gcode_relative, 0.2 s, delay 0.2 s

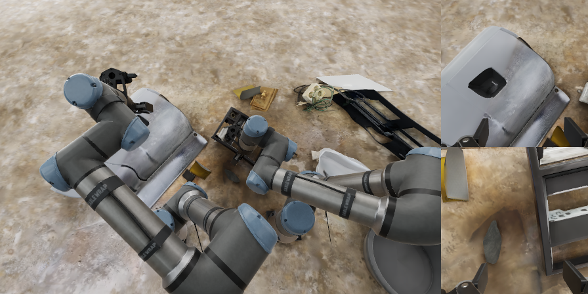R 303 -84 155, 11 7 -99, 73 -69 3, 88. L 370 316 438, 48 0 -87, 1 -100 1, 88. Camera -118 36 1047, 47 -3 -88, -6 -100 0

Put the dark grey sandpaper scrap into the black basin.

T1 G91 G1 X-11.8 Y4.7 Z-24.5 A-0.9 B1.4 C2.6 S87.6
